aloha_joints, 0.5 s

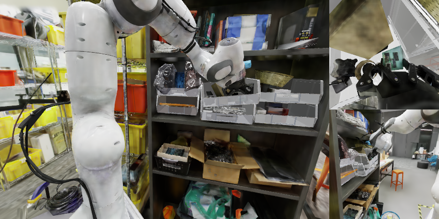R joints -12 3 4 -120 29 163 132, 699 -96 143, 67 3 -75, 22 -96 16, 70. Camera -100 -380 289, 65 71 -27, 74 -67 1
[-0.202, 0.059, 0.069, -2.086, 0.502, 2.839, 2.296, 0.79]

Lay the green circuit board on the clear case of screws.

[-0.192, -0.092, 0.074, -2.157, 1.481, 2.868, 1.338, 0.35]
